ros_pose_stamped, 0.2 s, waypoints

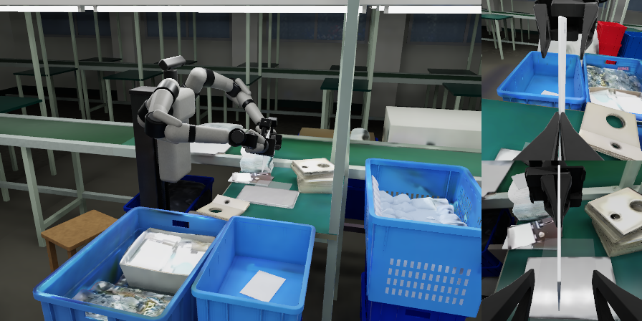R 443 -76 262, -9 90 -43, 99 7 -7, 51. L 426 33 232, 16 -99 -7, -98 -16 7, 1. Camera 898 -1663 812, -31 89 -34, 94 33 0
right_pose: {position: {x: 0.4433, y: -0.0761, z: 0.2616}, orientation: {x: -0.590, y: -0.604, z: -0.342, w: 0.412}}
right_gripper: {position: 0.0506}
left_pose: {position: {x: 0.4260, y: 0.0326, z: 0.2316}, orientation: {x: 0.573, y: -0.454, z: 0.502, w: 0.462}}
left_gripper: {position: 0.0013}

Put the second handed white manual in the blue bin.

right_pose: {position: {x: 0.4403, y: -0.0706, z: 0.2559}, orientation: {x: -0.591, y: -0.603, z: -0.341, w: 0.413}}
right_gripper: {position: 0.0076}
left_pose: {position: {x: 0.4260, y: 0.0285, z: 0.2366}, orientation: {x: 0.571, y: -0.454, z: 0.505, w: 0.463}}
left_gripper: {position: 0.0000}
